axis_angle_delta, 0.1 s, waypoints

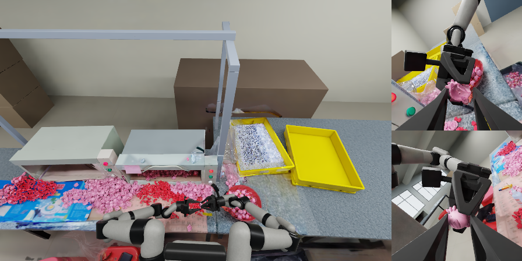R 299 -20 216, -29 95 14, 65 31 -69, 29. L 298 -7 214, 10 -99 -6, -86 -5 -51, 34. Camera -105 -12 1255, 69 4 -72, 4 -100 -1

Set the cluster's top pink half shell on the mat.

right position: 0.0 -0.1 0.0; rotation: 0.03 0.24 -0.97 0.3; gripper: 2.5
left position: 0.1 0.1 -0.1; rotation: 0.04 0.80 0.59 0.1; gripper: 5.1
